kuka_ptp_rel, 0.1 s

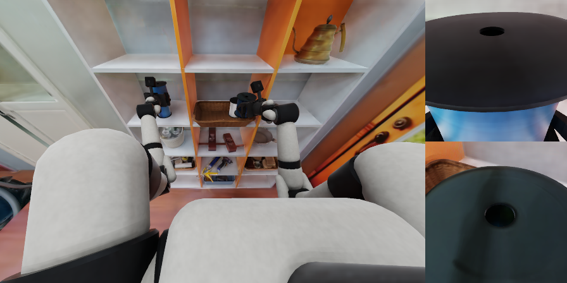R joints -3 6 -5 -138 -6 70 -25, 609 -104 -163, 84 37 -40, 41 -91 0, 77. L joints -17 5 22 -97 0 35 -21, 728 353 -162, 98 0 -19, 0 -100 0, 76. Torso joints 638. Base. Camera 62 62 148, 70 0 -72, 0 -100 0

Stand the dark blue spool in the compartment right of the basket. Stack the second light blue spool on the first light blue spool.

R: PTP_REL {A1 1.22, A2 2.35, A3 3.73, A4 -2.10, A5 1.33, A6 0.19, A7 -2.90}
R: GRIP(60.3)
L: PTP_REL {A1 -1.41, A2 0.53, A3 0.55, A4 2.92, A5 0.01, A6 -1.52, A7 -0.45}
L: GRIP(60.0)
